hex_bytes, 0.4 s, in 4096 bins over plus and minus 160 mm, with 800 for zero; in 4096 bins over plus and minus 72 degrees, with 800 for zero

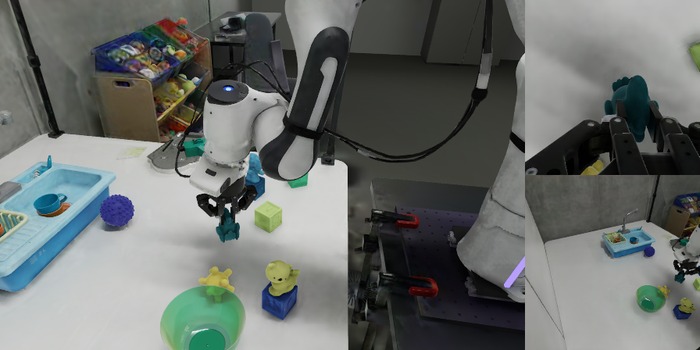R -83 540 653, -8 97 22, 95 0 31, 24. Camera 646, 0 54 84, 100 0 0

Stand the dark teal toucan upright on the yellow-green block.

AB7B987E87B87FC8FCFFF
